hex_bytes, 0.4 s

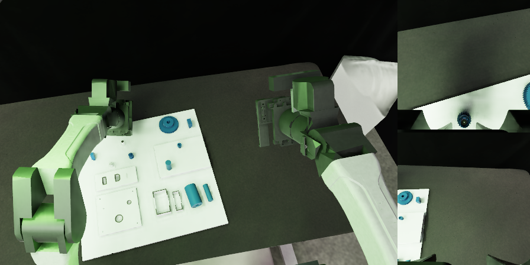R 179 606 361, -14 69 71, 98 0 19, 74. L -231 793 472, 2 83 56, 100 0 -3, 35. Camera 827, 0 86 51, 100 0 0

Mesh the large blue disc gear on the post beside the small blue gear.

8008008008008008000029079616E87978E28733E7
